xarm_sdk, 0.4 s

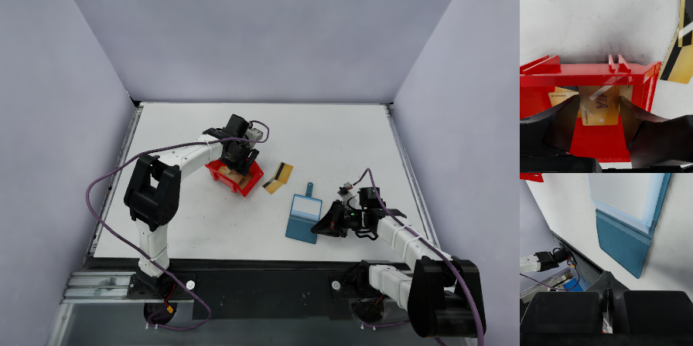R 164 -169 53, 25 74 -62, -21 -59 -78, 0. L 394 82 51, 34 -25 -91, -58 -81 0, 53. Camera -110 8 857, 51 0 -86, 0 -100 0
right.set_servo_cartesian([163.6, -169.3, 52.6, -128.5, 0.4, -19.0])
right.set_gripper_position(0)
left.set_servo_cartesian([393.6, 82.4, 51.3, 179.9, -24.9, -35.5])
left.set_gripper_position(472)

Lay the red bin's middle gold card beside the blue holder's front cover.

left.set_servo_cartesian([388.7, 82.4, 80.8, 179.8, -24.3, -34.8])
left.set_gripper_position(376)
